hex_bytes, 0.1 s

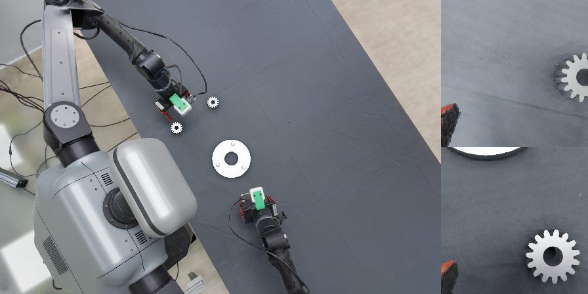R 122 1165 -63, -13 88 45, 97 2 24, 84. L -138 1158 257, 28 89 -36, -73 -5 -69, 84. Camera 1231, 0 99 11, 100 0 0

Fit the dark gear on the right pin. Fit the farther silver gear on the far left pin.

8118108058028267C20008057F07FE7EB80C80F000
